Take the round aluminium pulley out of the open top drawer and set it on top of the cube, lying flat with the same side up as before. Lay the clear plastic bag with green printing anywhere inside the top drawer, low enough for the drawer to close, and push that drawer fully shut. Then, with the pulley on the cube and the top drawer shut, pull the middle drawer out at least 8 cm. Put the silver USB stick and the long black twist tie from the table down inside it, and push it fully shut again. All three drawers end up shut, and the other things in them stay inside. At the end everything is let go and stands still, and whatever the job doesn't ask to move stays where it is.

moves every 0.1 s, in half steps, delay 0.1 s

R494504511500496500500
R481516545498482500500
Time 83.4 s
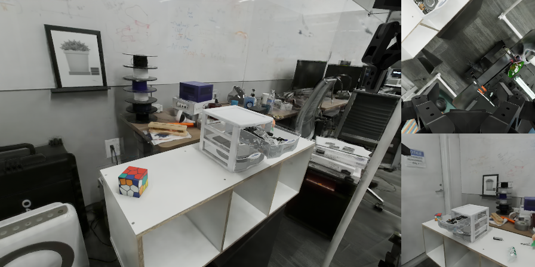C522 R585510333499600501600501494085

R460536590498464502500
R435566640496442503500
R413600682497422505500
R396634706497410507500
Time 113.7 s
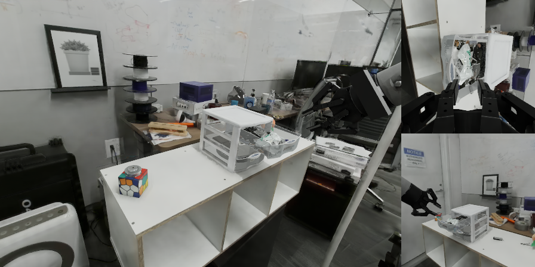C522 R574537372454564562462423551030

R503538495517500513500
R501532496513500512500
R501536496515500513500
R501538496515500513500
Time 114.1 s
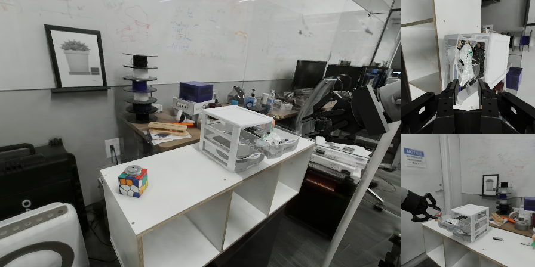C522 R575540372451557566465418546030

R501532496513500512500
R501536496515500511500
R501538496517500513500
R501532496515500511500
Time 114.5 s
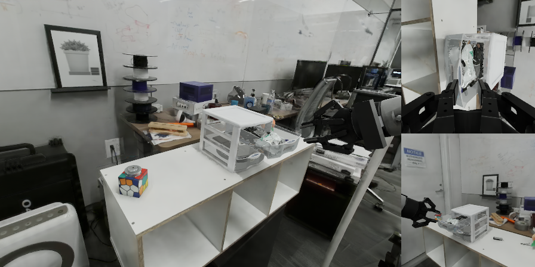C522 R575545372448551569469414540030

R501536496515500513500
R501538496517500513500
R501532496513500512500
R501534496515500513500
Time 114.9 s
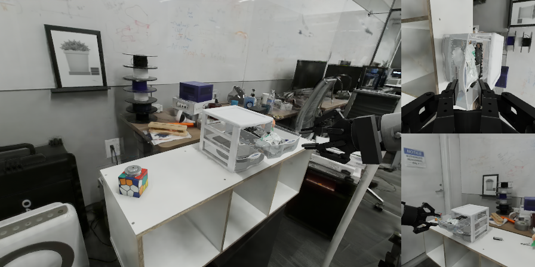C522 R575549372446543572474410534030

R500538498515500513500
R500532498513500512500
R500536498515500513500
R500538498517500513500
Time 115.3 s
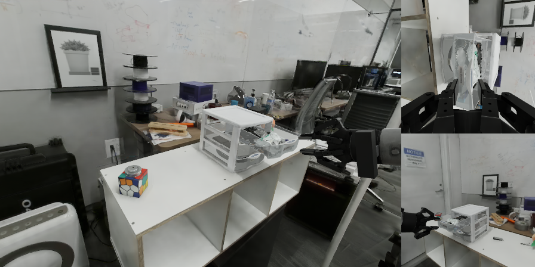C522 R575552372444536575478407528030

R500532498515500511500
R498536500515500513500
R496538503517500513500
R496532503513500512500
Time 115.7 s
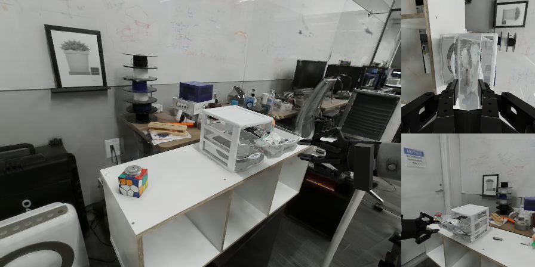C522 R575556372442527577483404522030

R495536505515500513500
R495538505517500515500
R495532505515500511500
R492534510510500508500
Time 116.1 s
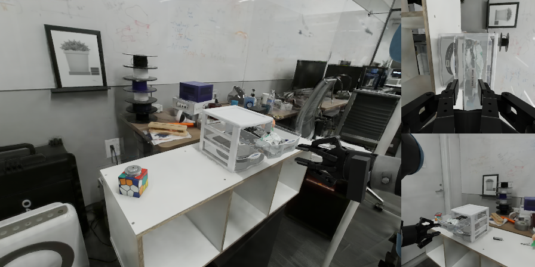C522 R574560372441519578488402515030

R488534513505500505500
R484530520
R479526525
R474518532
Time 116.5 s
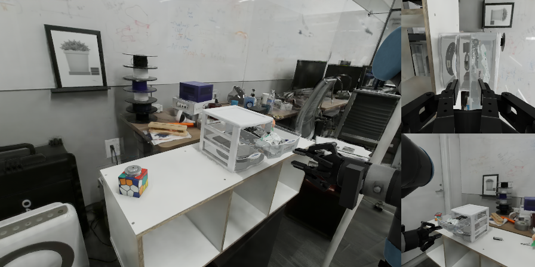C522 R573564374441516579490401513030

R470512535
R469508537
R467502540
R467500540
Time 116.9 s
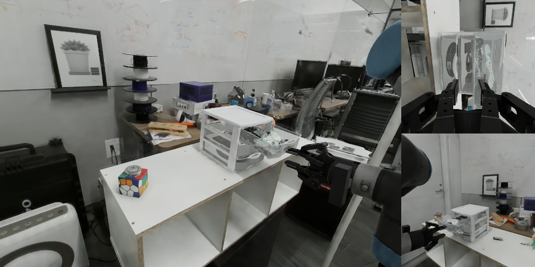C522 R570565379441516579490401513030

R469500537
R469500537
R469500537
R467500540
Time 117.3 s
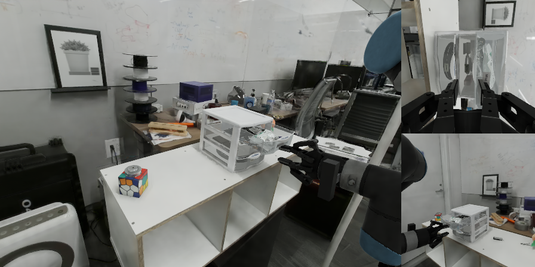C522 R567566383441516579490401513030

R467498540
R467498540
R467498538
R467498538
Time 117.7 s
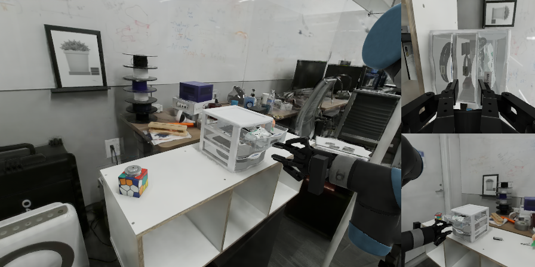C522 R563566388441516579490401513030

R467498538
R467498540
R467498540
R467498540
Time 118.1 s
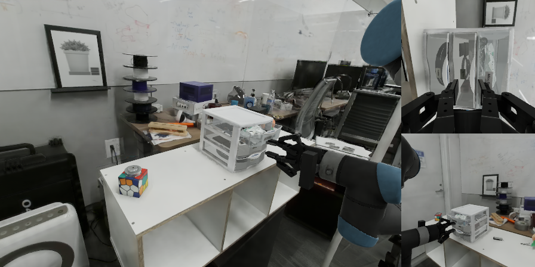C522 R560566393441516579490401513030

R469498537
R470498535
R474498530
R478498523
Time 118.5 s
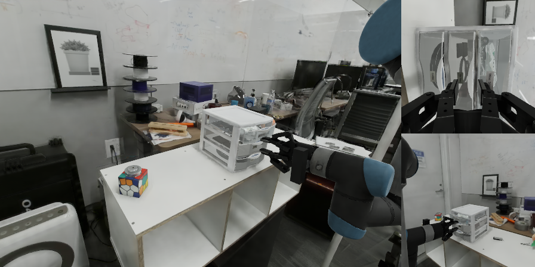C522 R556566397441516579490401513030

R483498516
R488498511
R491498506
R494498501500500500470
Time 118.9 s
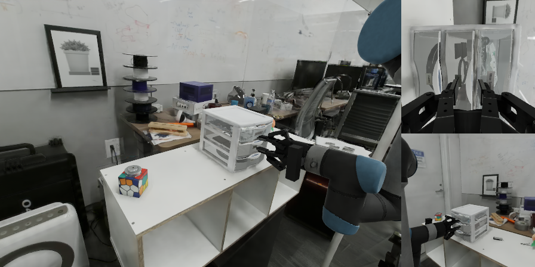C522 R555566399441516579490401513030

R496500499500500500470
R498500498500500500470
hold
R498498498500500500485
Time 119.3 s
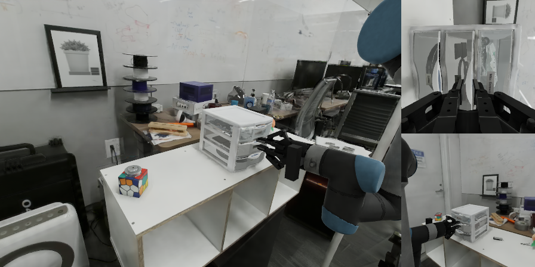C522 R555565399441516579490401513010

R498498498500500500490
R501498496500500500490
R504498491500500500490
R510498481
R517498474
R522498467
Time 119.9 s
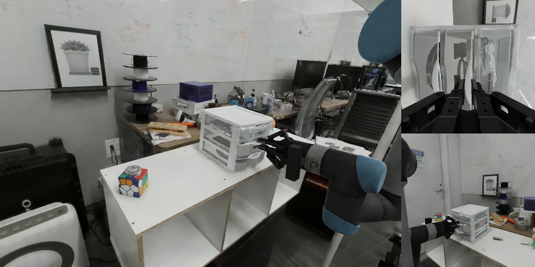C522 R556565398441516579490401513010

R527498462
R528498459
R522498469
R522500469
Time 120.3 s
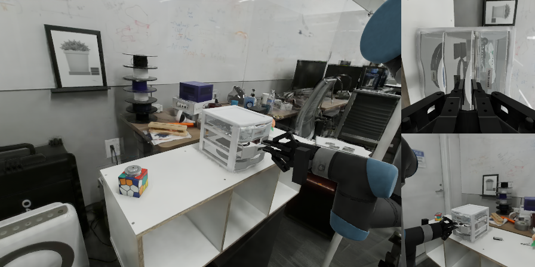C522 R559565394441516579490401513010

R524500466
R525502464
R529502461
R530502459
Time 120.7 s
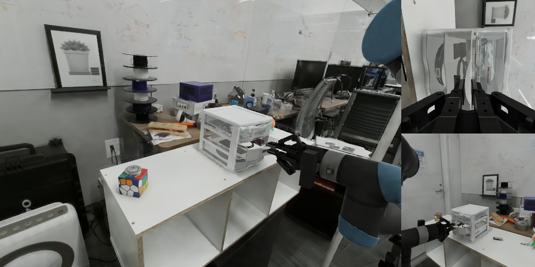C522 R561565390441516579490401513010

R524502468
R524500468
R524500466
R525502464
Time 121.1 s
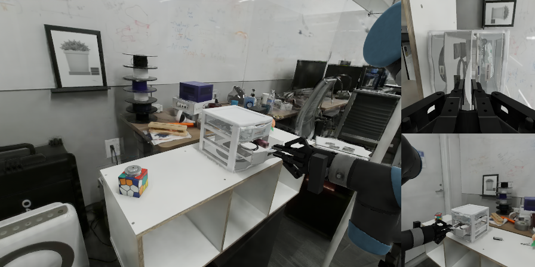C522 R564565386441516579490401513010

R529502461
R528502459
R524502468
R519502474
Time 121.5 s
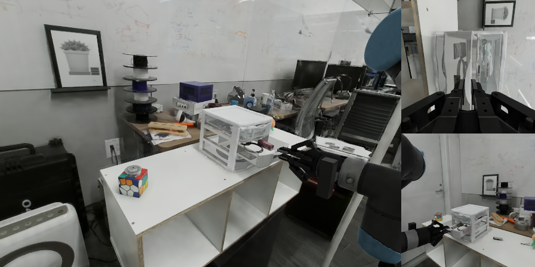C522 R568565382441516579490401513010

R514502481
R511502485
R508502488
R505500493500500500524
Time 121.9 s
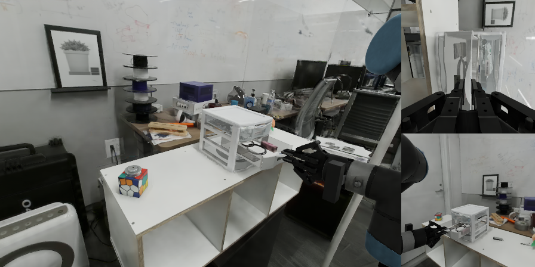C522 R569565379441516579490401513010

R503500495500500500524
R506496491500500500524
R511492485500500500524
R523472473493510506515
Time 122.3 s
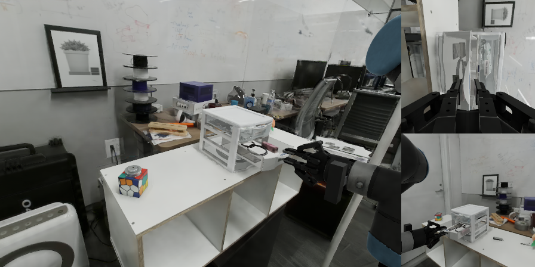C522 R570564379441516579490401512034

R533454464486518511500
R547430492479530519500
R556410523474540524500
R561402559471546527500
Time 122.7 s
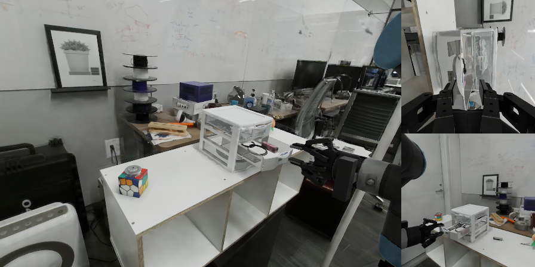C522 R574558377447518583497402519034

R563400585467550527500
R562400601465550530500
R562402610465552530500
R561402616465552530500
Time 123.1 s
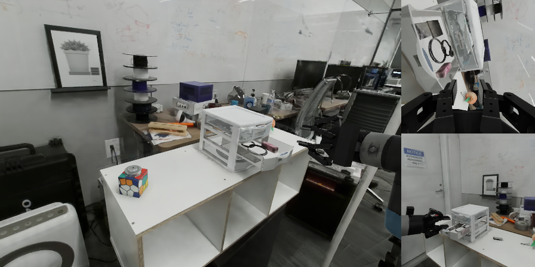C522 R582547387462525589513406532034

R559404618465552530500
R555412609467552529500
R550418600467552529500
R539436578470546525500
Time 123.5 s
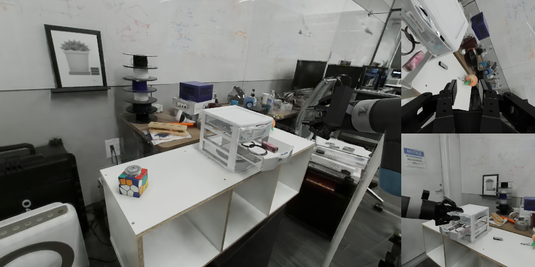C522 R589537401479534591532414540034

R528450557474538522500
R516468536483526516500
R508480519490516510500
R502488510495510505500
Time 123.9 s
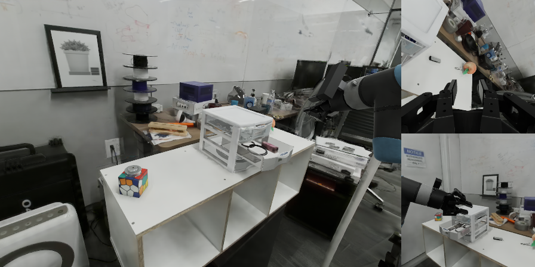C522 R593531408489542590545422542034

R499492504
R498494502
R498496500
R498496500
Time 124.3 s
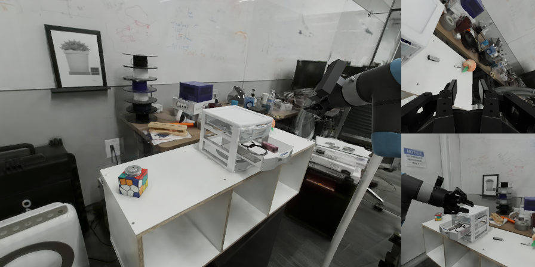C522 R593531409491543590547422542034

hold
hold
hold
hold
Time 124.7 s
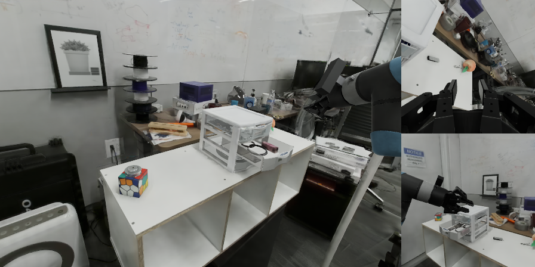C522 R593530409491543590547422542034

hold
R499502504498500502500
R497508513495502505500
R494518528490504512500
R491530547483508518500
R485542564475512526500
R480554582468518533500
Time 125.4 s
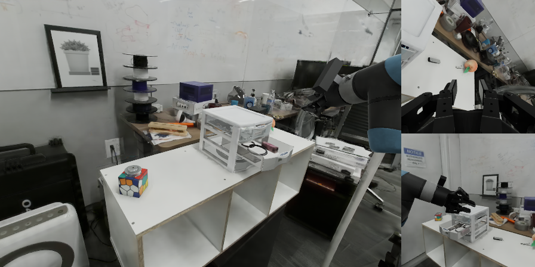C522 R592532412490546588552427544034

R475566595461524539500
R471576606454530544500
R466584611449536549500
R465592614445542550500
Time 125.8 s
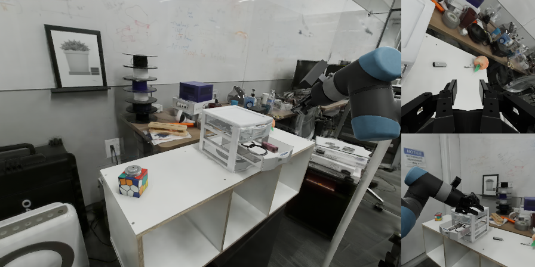C522 R589539424490559580568445548034

R460598613441548551500
R457602609439554550500
R456604603436560548500
R455604595434564545500
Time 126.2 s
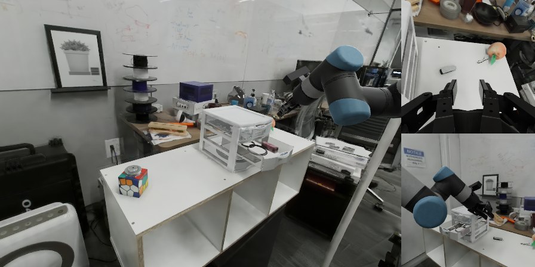C522 R584550438490574566586473543034

R454604585433568541500
R454602573434572536500
R455598560435574530500
R457592548438574525500
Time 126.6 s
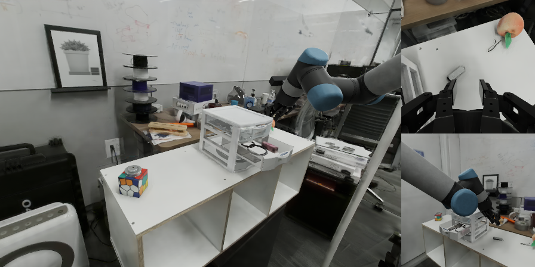C522 R578562448492588546598498520034

R459584537441574519500
R463578526444572514500
R464570516447568509500
R469562509450564506500
